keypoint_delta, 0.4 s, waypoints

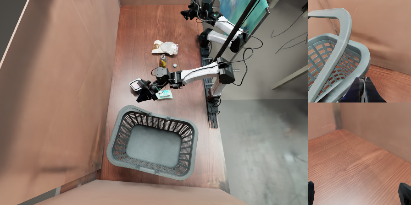R 234 838 1074, -70 26 67, 69 1 72, 88. L -93 768 298, -78 18 -60, -54 29 79, 0. Camera 1072, -1 94 35, 100 1 0

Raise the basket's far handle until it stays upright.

R500500500503500503497500496 L493496504508496486510495488
